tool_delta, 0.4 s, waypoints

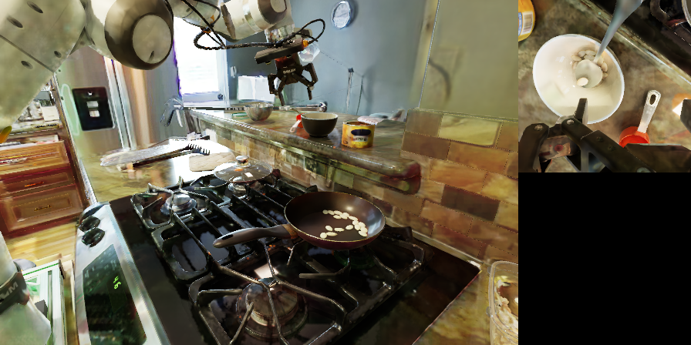R 117 121 896, 26 97 1, -90 24 36, 88. Camera 395, -1 37 93, 100 2 0

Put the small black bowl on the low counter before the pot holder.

R500500500500500500496
